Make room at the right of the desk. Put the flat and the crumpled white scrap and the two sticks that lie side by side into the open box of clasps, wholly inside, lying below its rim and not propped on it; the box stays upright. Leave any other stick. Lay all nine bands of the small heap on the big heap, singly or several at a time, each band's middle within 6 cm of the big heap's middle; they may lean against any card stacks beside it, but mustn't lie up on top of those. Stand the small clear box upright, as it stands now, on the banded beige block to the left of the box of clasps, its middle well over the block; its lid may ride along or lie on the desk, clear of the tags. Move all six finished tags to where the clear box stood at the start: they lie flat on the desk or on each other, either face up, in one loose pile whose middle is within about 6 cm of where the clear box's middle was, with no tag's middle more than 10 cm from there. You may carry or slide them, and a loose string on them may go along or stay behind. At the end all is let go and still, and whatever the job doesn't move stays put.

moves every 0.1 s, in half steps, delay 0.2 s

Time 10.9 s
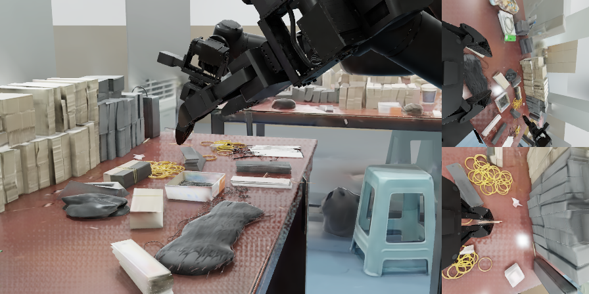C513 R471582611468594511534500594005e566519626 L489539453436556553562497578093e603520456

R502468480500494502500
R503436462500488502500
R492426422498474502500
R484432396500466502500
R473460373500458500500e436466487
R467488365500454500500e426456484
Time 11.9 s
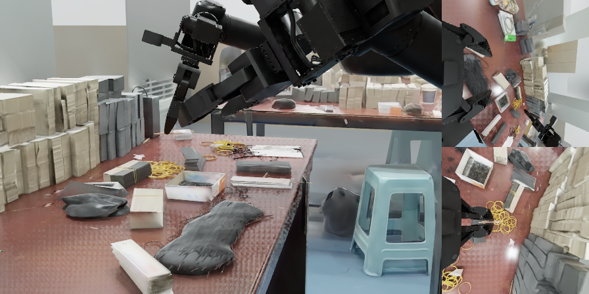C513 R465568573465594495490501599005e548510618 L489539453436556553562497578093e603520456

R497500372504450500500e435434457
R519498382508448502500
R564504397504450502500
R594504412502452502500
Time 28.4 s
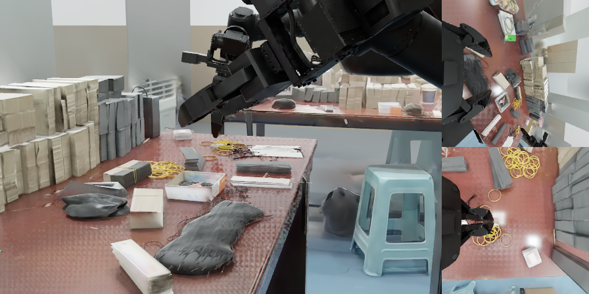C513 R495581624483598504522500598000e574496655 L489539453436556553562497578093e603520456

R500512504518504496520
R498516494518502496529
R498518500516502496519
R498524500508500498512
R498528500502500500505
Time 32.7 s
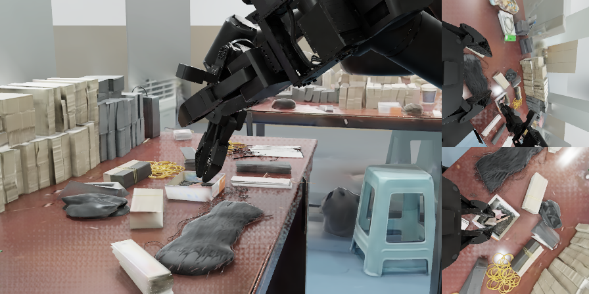C513 R488583529466594492459493591030e540505608 L489539453436556553562497578093e603520456

hold
hold
hold
hold
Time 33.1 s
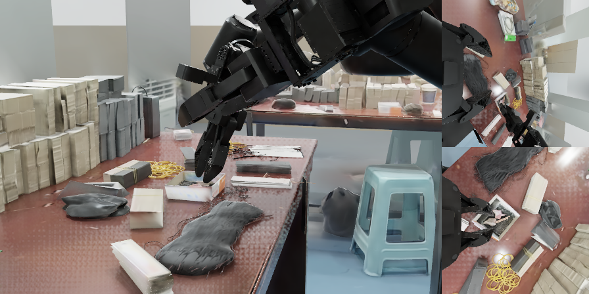C513 R488583529466594492459493591035e540505609 L489539453436556553562497578093e603520456

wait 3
R502466510
R504432520
R506440568500494494500
R511470614504488490500
R509492648508488490500
R513492638506486490500
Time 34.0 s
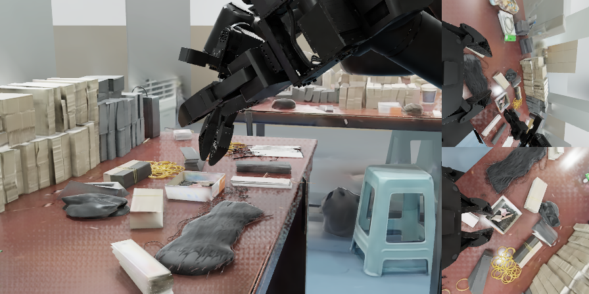C513 R491575542471595492455494589035e540501619 L489539453436556553562497578093e603520456

R513492638506488490500
R513492638506490490500
R513492640506488490495
R513492640506488490495
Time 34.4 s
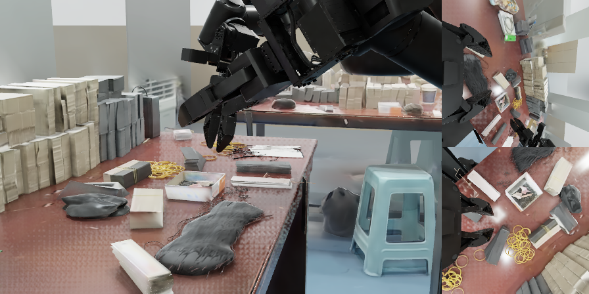C513 R495575566480598493446495584035e545494635 L489539453436556553562497578093e603520456

R513492640506490490495
R513492638506490492500
R513492638506488492500
R515492638506488490500
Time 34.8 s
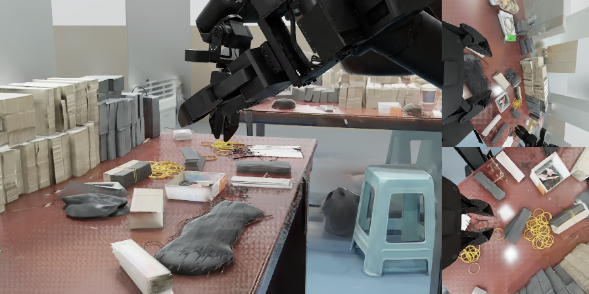C513 R500575597490599496438497578030e553486649 L489539453436556553562497578093e603520456

R515494634508488490500e533430549
R519498634508486488500e531424543
R518512604508488492500
R514524574506496496500
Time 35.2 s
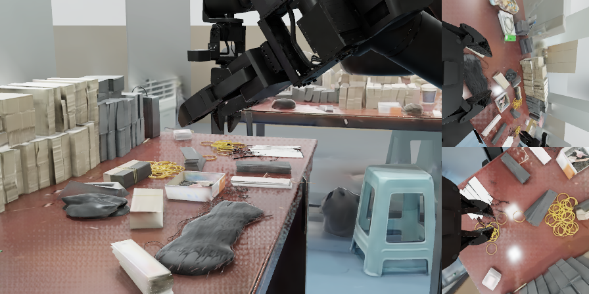C513 R503575620497600497432500573029e559478657 L489539453436556553562497578093e603520456

R511518528
R504504516
hold
hold
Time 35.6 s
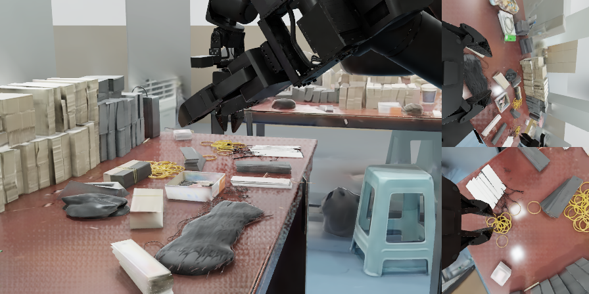C513 R505578632501600500429500571029e562473660 L489539453436556553562497578093e603520456

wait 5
R492516492500504500500
R482532484500510500500
R488536484500508500500
R496528492
R500526498
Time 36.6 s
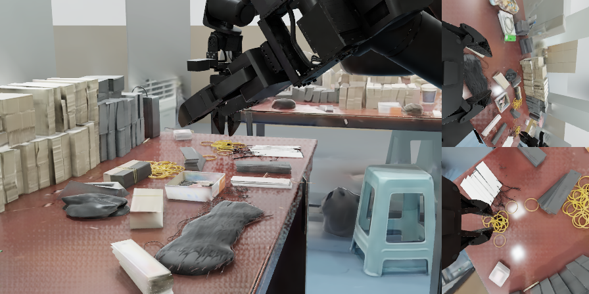C513 R502582631500600501432499573029e561475658 L489539453436556553562497578093e603520456

R500526500
R504518502500500498495
R504508500500500498495
R500502500500500500490
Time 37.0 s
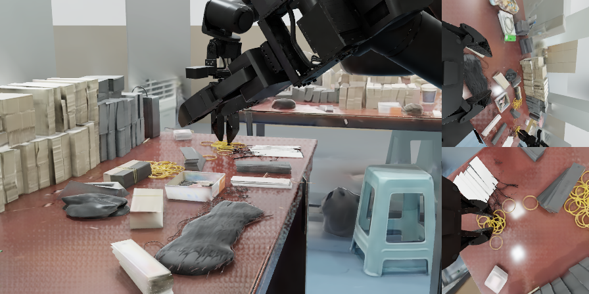C513 R502586631500600500432499574029e560478657 L489539453436556553562497578093e603520456

R498502500500500500490
R498502500500500500490
R500502500500500500494
hold
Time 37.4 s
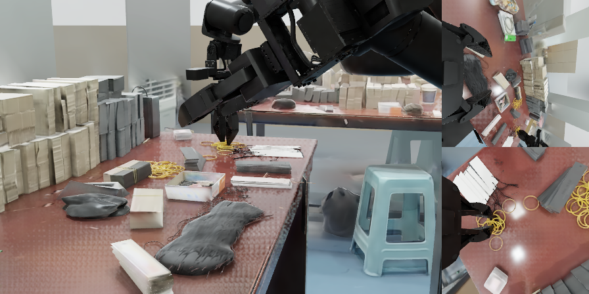C513 R502587631500600500432500573018e559478657 L489539453436556553562497578093e603520456

hold
hold
hold
R500502500
